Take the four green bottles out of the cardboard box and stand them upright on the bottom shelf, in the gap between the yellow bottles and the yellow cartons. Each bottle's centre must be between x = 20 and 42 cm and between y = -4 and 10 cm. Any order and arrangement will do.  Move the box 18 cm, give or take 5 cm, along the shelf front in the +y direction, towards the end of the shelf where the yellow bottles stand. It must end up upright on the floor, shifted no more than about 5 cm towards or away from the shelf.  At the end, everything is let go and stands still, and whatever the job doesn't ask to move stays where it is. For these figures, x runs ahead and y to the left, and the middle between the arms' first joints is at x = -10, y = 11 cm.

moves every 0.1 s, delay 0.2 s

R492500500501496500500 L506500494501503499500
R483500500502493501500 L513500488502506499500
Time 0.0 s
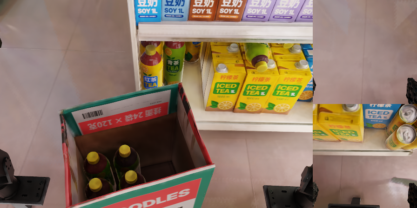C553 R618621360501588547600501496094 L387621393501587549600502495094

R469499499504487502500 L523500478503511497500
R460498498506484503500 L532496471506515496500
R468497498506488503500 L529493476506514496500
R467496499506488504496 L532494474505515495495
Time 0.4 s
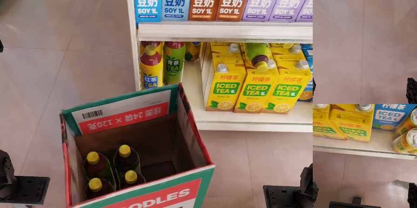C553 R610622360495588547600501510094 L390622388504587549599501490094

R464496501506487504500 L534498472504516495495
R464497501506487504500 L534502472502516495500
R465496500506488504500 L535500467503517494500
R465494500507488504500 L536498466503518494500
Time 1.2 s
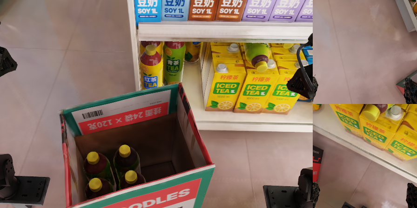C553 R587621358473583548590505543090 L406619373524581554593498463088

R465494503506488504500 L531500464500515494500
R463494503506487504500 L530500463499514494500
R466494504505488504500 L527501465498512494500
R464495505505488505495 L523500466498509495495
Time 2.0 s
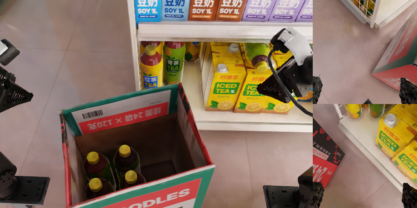C553 R563619357452578541569505572083 L429617347554575538565492424081

R458491500505484506500 L515497478500501496500
R456488499506482507500 L514496481500498496500
R454487498506480507500 L515495482500498497500
R455485498506480508500 L516495483500498497500
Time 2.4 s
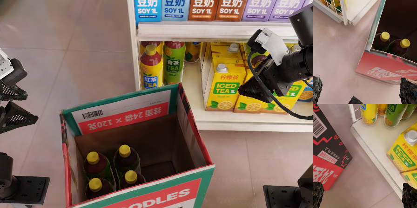C553 R553621357447578535560505580083 L435617336561575528552490415081

R453482497507479509494 L518492482501499496494
R451481495507479510494 L519490480501501495494
R452480494507479509500 L519489480501502495500
R451482495506479509500 L521490478500503495500
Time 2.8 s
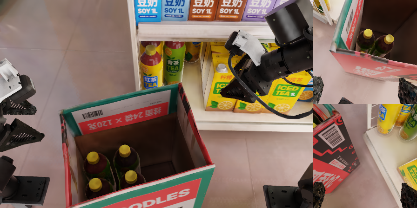C553 R541621357441576526546505589079 L442618327563575522543490411077

R449482494506478509500 L524489475500505495500
R451483493506479509500 L525488475499505494500
R450484492506479509494 L527487473498506493495
R450484492506479509494 L528488473498506493495
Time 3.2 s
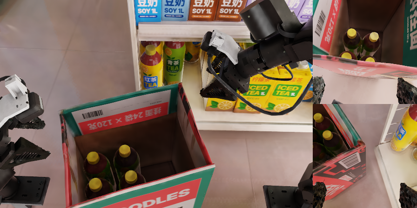C553 R528620356434574516529504596077 L448618317564575517535491407075

R448484491505478510500 L529488470498507493500
R447486491505479509500 L530489470498507494500
R447488490504480509500 L530490470498507494500
R447489489504480509500 L529492470498508495500
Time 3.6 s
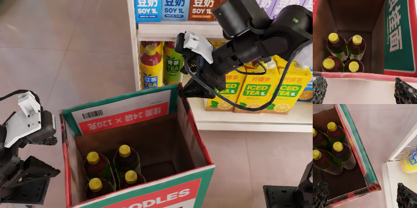C553 R512620355430571505509502600072 L457619306565575511527491404071

R460489490504484508500 L521490477498507494500
R464490491503487507495 L519490479497506494500
R468490491503489507495 L518492481497505495500
R467491491502489507500 L518494481498505496500
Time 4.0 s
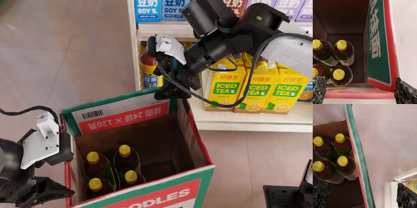C553 R499621354428569496496501600070 L463620299566575508521491403071

R471495491502490505500 L517494482498505496500
R474495493501491505500 L515492484498505496500
R481493493501493505500 L511491488498504496500
R484493493501494505500 L510491489498503496495
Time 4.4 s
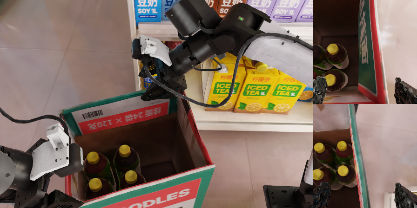C553 R491621353427568493489499599068 L468621295566575506519491402071

R485493493501494505500 L509492490498503496495
R483493493501494505500 L509492490498503496500
R483494494501494505500 L509493490498503497500
R483494494501495505500 L510494489498503497500
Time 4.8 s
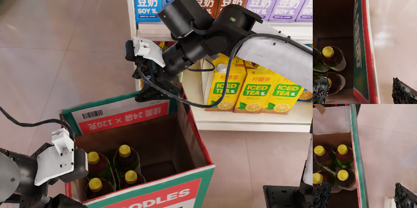C553 R488621353427568492487499599068 L470622294567574504517490402066

R484493494501495505500 L509494490498503497500
R486492495501495505500 L507492492498502497500
R489492496501496505500 L505491494498502497500
R491492496501496504500 L504491494499502497500
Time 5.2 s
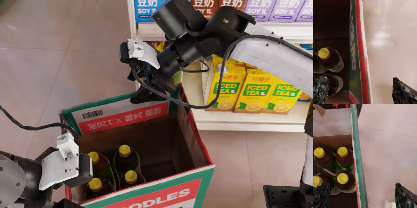C553 R486622352427567491486499599068 L471622292567574503516490402066

R491492496501496504500 L504491495499502497500
R492493496501496504500 L504491495499502497500
R493494495500496504500 L503492496499501497500
R494496496500496503500 L502495497
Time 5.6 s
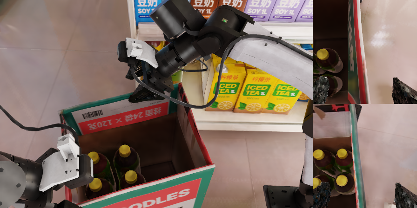C553 R485621352426567491486498599068 L472621291568574503516489402066

R495496497500497503500 L501498498
R496497499
R498498499
hold
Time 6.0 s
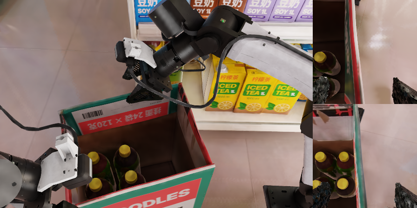C553 R484621352425565488483498598068 L472620291569573502514488402066

hold
hold
hold
hold
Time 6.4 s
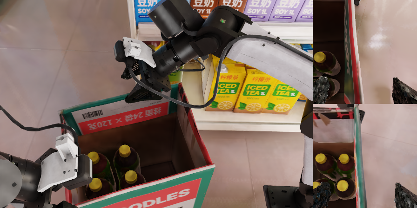C553 R483620351424564488482497598068 L472620290569573501514488402066

R494506498500499498500 L506506503501498502500
R487511497499498497500 L511512505503497505500
R481518495499498496500 L516520507504495507500
R480524493498497494500 L518525509505494509500
R482526493498498494500 L517526511505494509500
R484523494498498495500 L516525511505494509500
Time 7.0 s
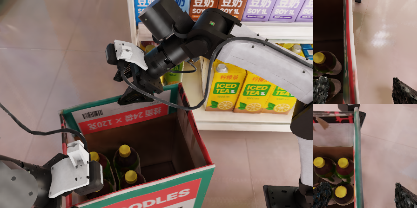C553 R477624350425565485479498598068 L476625290565576506518493402066

R488522495498498495500 L513523510504495508500
R488519496499499496500 L511521510504496507500
R493512497499499496465 L506514509502497505466
R498507498499500497465 L502507507501498503466
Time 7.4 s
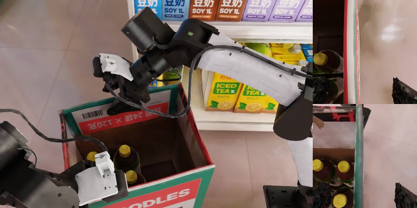C553 R471630349428567482476500597068 L482633292558581513522500403066

R502503500499501497482 L500502506500498502483
R506505500499501496500 L500501502
R506505500499501496500 L500502502
R506505500499501496500 L500502502
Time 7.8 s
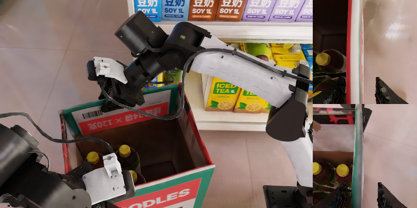C553 R469631348427566482475499597034 L482634293556581515524502403033

R506505500499501497467 L499502502499499501467
R504505500499501497467 L499502502500499501467
R503504501500501498488 L502502495498501500485
R503504503501501498491 L502502495498501500485
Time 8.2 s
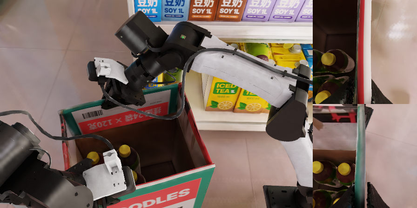C553 R469631347428567481475502597010 L482634295555581518525504403015

R503504503501501498491 L502501495498501500485
R503504502501501498491 L501501495
R502493503502502501491 L499496496498503498490
R501482504502504504491 L497490497498505497490
R501466504503505508491 L496484498497506495490
R501451504504505513491 L495477499496507493490
R500437504505506517491 L494471500496507491490
R500433504505505518491 L494469500496507490490
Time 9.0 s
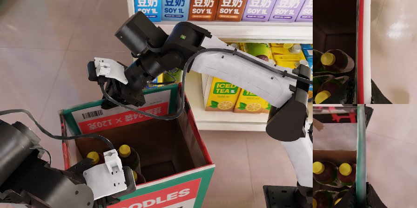C553 R469631347428567481476502597010 L482634295555582517524503403015

R501418503506506523491 L491464501496508488490
R501419504506505523491 L492464501497507488490
R501419504506505523491 L492465501497506488490
R501420504507503523491 L494465502497505488490
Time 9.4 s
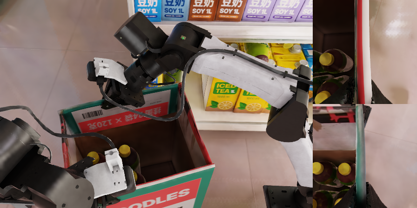C553 R469631347429568483479502598010 L482634295555583514521502402015

R501419504507503523491 L494465502497504488490
R501419504507503523491 L494465502497504487490
R501419504507503523491 L494465502497504487490
R501420504507502524491 L495465502498503488490
R500421503507500524491 L499466502497502488490
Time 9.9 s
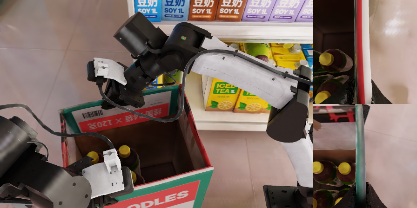C553 R470631348429569486482502598010 L480634295555583511518502402015

R499422502508499524491 L502468502497500487490
R499423502508498524491 L504469502497499487490
R498425501509497525491 L506472502497497488490
R497413501511497529491 L505472503497498488490
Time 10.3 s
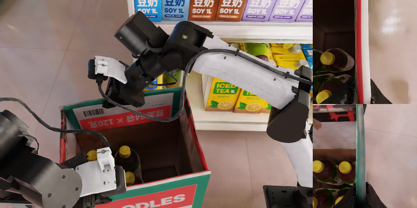C553 R471630348430570487488505599010 L478631295556582508513501401015

R495417500512496529491 L506477502497497490490
R492423499512495528491 L506481501497497491490
R490414498512496531491 L504479501495498491490
R488419497511495530491 L505482500495497492490
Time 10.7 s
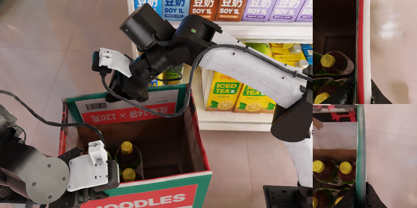C553 R473625349428569491490503599010 L478627296560579508510502401015

R487422496511495529491 L505483498494496492490
R487424496511494529491 L506485498493496493490
R487426496512494529491 L507486498494495493490
R487426496512494529491 L507486498494495493490
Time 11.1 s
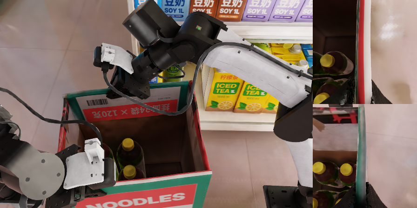C553 R473623350427568492492503600010 L477626296561579507508503400015

R487426496512494529491 L507487498494495494490
R487426496511494529491 L507487498494495494490
R486427496511494528491 L507487498493495494490
R486427495511494528491 L507487498493495494490
R486428496511494528491 L507487498494495494490
R486428496511494528491 L507487498494495494490
R486428496511494528491 L507487498494495494490
R486429496511494528491 L507488498494495494490
R500500500500500500491 L500500500500500500490
R500500500
R499503500
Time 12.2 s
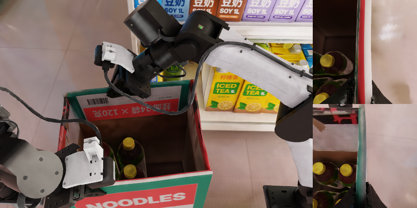C553 R474622350427568492492503600010 L477625296562578507508502400015

R498502500
R497501501
R496501501 L498502502
R495501501502499503491 L497502502
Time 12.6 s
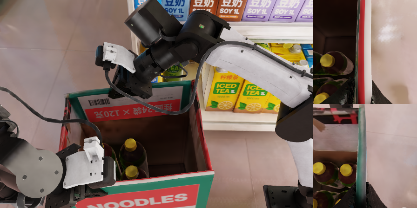C553 R475623349428569492492504600010 L478625295563577506508501400015

R495501501502499503491 L497502502
R492501503502500503491 L493502503501500501490
R489500504502501504491 L489502504501501501490
R484499507503502504491 L482502506501503501490
R480498509503503505491 L476502508501504501490
R475497511505504506491 L471504509501504501490
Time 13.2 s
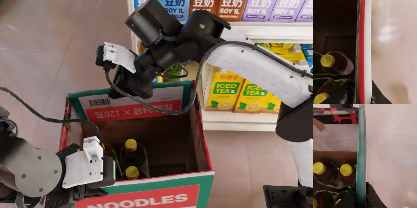C553 R475623349428569492493505600010 L478624295564577505507501400015

R471498513506503507491 L469507511502504502490
R467500513506503507491 L468510511501504502490
R464502513506503507491 L466511511500504503490
R466502513505504508490 L467511510499506503490
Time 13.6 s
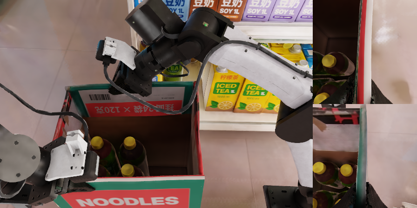C553 R475620351428569499503504600010 L471622298566575501499502400015

R470501513505506508490 L469510510499507504490
R476500513506508508490 L473509510498509503490
R480499514506509508490 L475510511498510503490
R484497514507510509490 L477511511499512503490
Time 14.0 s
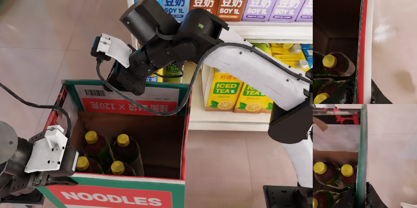C553 R472620353427569505512505599011 L463622300566575495489503401015

R490492513509512509490 L480509509500514503490
R498487511510514508490 L486507508501516501490
R503484510510515508490 L489506507501516500490
R504484508509515508490 L490506506500517500490
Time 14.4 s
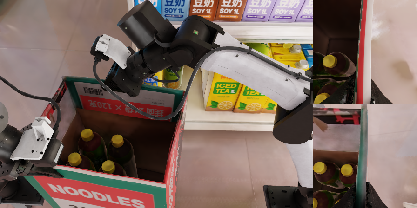C553 R471622355427567511521507597011 L457623304564576487480501402015

R503484506508515508490 L490505505499517500490
R501490505508515507490 L488509504498517501490
R499497505507515506490 L487515502498516502490
R497503504507513506490 L487519500497515503490
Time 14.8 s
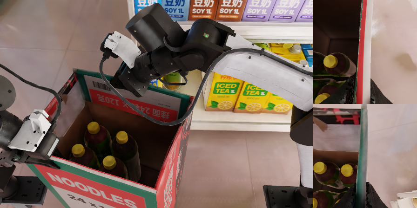C553 R476621357429567522534505594011 L455623308563575481467504406015

R496507503507512505490 L487521500497514504490
R495511502507511504490 L488523498496512505490
R494514501506509503490 L489524496495511505490
R493511500506507502490 L491521494495508506490
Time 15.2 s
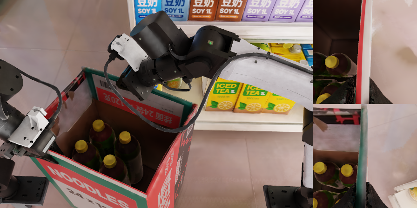C553 R479624358432567530544504590011 L453626311562575476457506410015

R492514500506506501490 L492520492494507506490
R493515499506505500490 L494520491494506506490
R494518499505505500490 L494522491494506506490
R494517499505504499490 L494520492494505506490
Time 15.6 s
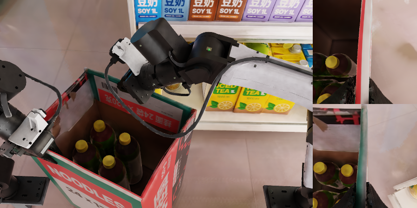C553 R479626358433567532546504589011 L452628312561575475455507411015

R495517499505504499490 L495519492494505507490
R496518499505504498490 L495518492494505507490
R496521499505504497490 L495519492494505507490
R496521499505504497490 L495519492493505507490
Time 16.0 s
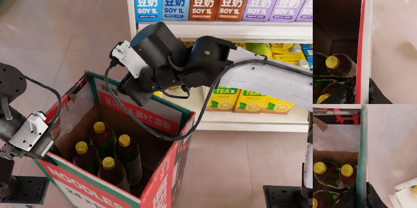C553 R479628358433566532546504588011 L452630312561575475455507411015

R496522499505504497490 L495520492493505507490
R496523499505504497490 L495521492494505507490
R496521499505504497490 L495520492494505507490
R496519499505504497490 L495518492494505507490
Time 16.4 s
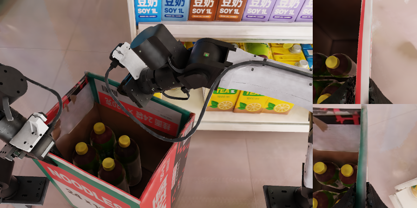C553 R479629358433566532547504588011 L452631312561575475455507411015

R497518499505504497490 L495517492494505507490
R497518499505504497490 L495517492494505507490
R497518499505504497490 L495517492494505507490
R497518499505504497490 L495517492494505507490
R497518499505504497490 L495517492494505507490
R497518499505504497490 L495516492494505507490
R497518499505504497490 L495516492494505507490
R497518499505504497490 L495516492494505507490
R497518499505504497490 L495516492494505507490
R497518499505504497490 L495516492494505507490
R497518499505504497490 L495516492494505508490
R497517499505504497532 L495516492494505508527
R497517499505504497532 L495515492494505507527
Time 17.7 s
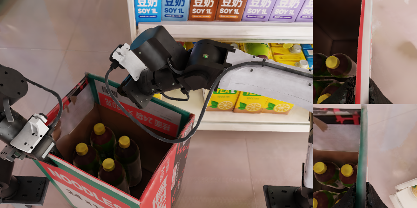C553 R479630358433567532547504588011 L451632312561575475455507411015

R497522499503505495540 L494516492493505509540
R492583503496507478530 L493541493494505522530
R481642512490508462521 L492557492494506529520
R480663517488509456507 L490557491494506529505
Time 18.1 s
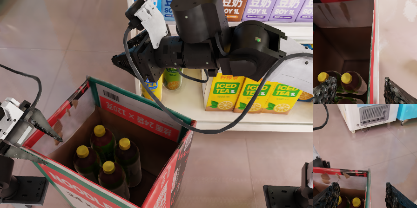C553 R482593354413534537541506591056 L452619312576560475458516411057

R482660516488509457500 L488555491495505528500
R484656515488509458500 L487555492495505528500
R485655515489509458500 L487555492495505528500
R486650514489508459500 L486554493495505528500
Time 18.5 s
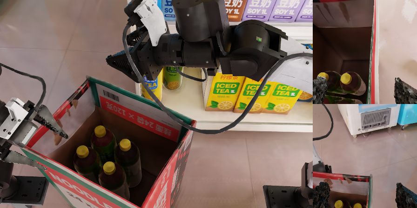C553 R481593354413534537541506591070 L453620312574561474457514411070

R489635511489507463500 L484547494496503525500
R494611507490505468500 L482535496497502520500
R497586503492503475500 L481522497498501514500
R499563501494502481500 L484512497499500510500
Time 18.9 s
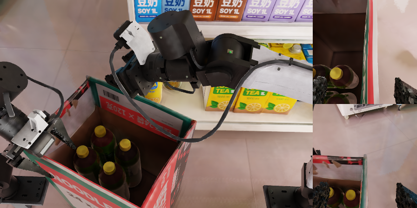C553 R478615358424551539547502588070 L454630311563572469452505413070

R507537496497501487500 L483496500498500506500
R515513492499500493500 L484481502498500502500
R526490485501499500500 L485460508497499498494
R536469479503498505500 L487446511497500495494
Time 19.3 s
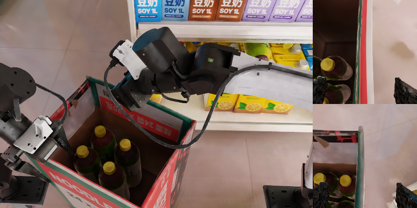C553 R479626357431561539549500587070 L451631311558575469452501412070

R538459474504497508507 L498461517499500499481
R533460473504496509507 L508484520502502506484
R527475473503495506500 L514502521503502510492
R522488472502494503506 L517515521505501511495
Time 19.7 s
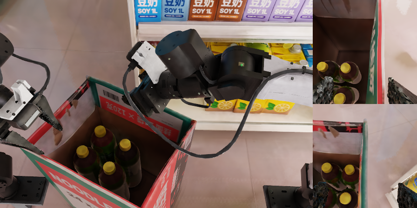C553 R491615348426555539547500588076 L452616318565570471455505411049

R521492470502492502506 L516521519507499509495
R521491468502492503500 L516525519509498508500
R523490466502491503506 L517532519510497508500
R522491465502491502506 L520539518511497509500
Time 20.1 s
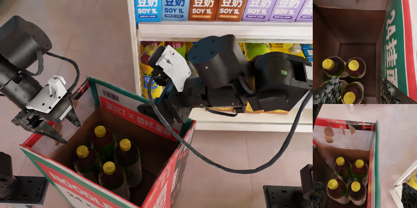C553 R497612339422552535541500591081 L459621323557577472454502411044

R522494465502490502500 L519541517511497509500
R520498467502491500505 L517541515511496508500
R520502469502492499505 L515542514510496508500
R518502471502492498500 L512542511510495508500
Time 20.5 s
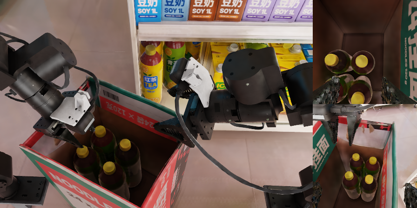C553 R506607325416547527531501595089 L465635327549584479454506411044

R513507482501495497500 L509529510508495505500
R510508489501497496500 L507524507506495505500
R507510493501498496500 L505521506505495504500
R506510492501498496500 L503524503504495506500
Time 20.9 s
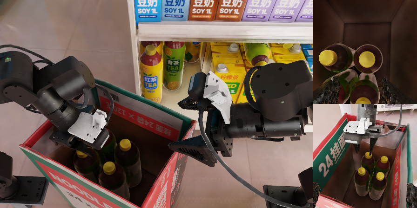C553 R510605318413544521524501597091 L467646328544588485454509412044

R506509493501498496500 L501524502504495506500
R506507494501498496500 L501520503504495505500
R505508496501498496500 L501514503504495504500
R503508498501499496500 L500512503503496504500
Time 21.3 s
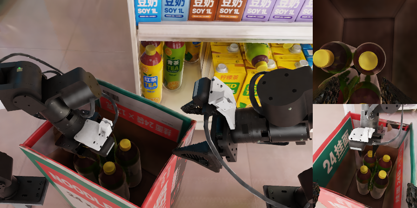C553 R511605315412544520522500597091 L468652328541590487454509412044

R502509499501499496500 L500511503503496504500
R502509499500499496500 L499513503502496505500
R502509499500499496500 L498514502502496505500
R502508499500499496500 L498514501502496505500
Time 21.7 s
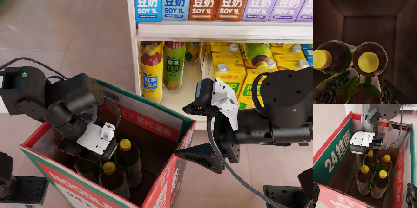C553 R512605315412544520522500598091 L468655328540591489454509412044

R501507499500499496500 L498511501502496504500
R501506499500499497500 L498508502502497504500
R500503499 L498506503502497503500
R499502499 L498505503502497503500
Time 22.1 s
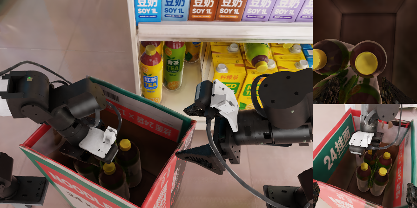C553 R512607315413546520522499598091 L468657327539592489454508411044

R498501499 L498505503502497503500
R498500499 L497505503502497503500
R498500499 L497505502502497503500
R498500499 L497503501501498503500
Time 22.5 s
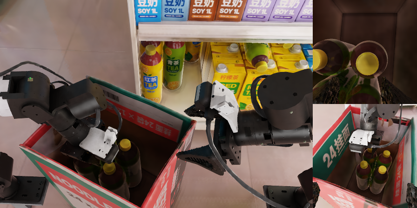C553 R513607315414547520522499598091 L469658328538592490455509411044

R498500499 L498502501
R498499499
R498499499
hold
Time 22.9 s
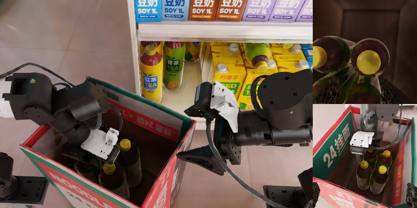C553 R512607314414547519522499598091 L468659328537593492456509410044

R499498500
R500497500
R500497500
R500497500
